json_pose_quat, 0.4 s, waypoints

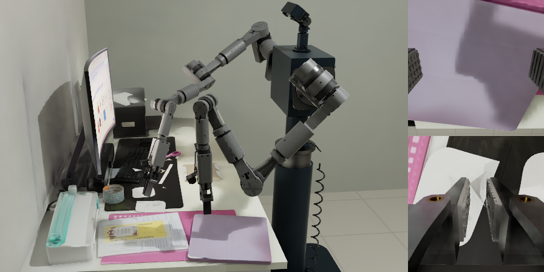R 553 149 43, 30 31 -90, 26 -94 -24, 14. L 367 435 123, -4 0 -100, 2 -100 0, 81. Camera 512 1774 851, -10 -93 -34, -99 10 0
{"right": {"position": [0.553, 0.149, 0.043], "rotation": [0.142, -0.968, -0.109, -0.173], "gripper": 0.014}, "left": {"position": [0.367, 0.435, 0.123], "rotation": [0.001, 1.000, 0.008, -0.021], "gripper": 0.081}}

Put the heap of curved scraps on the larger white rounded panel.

{"right": {"position": [0.538, 0.174, 0.039], "rotation": [0.156, -0.965, -0.115, -0.178], "gripper": 0.015}}
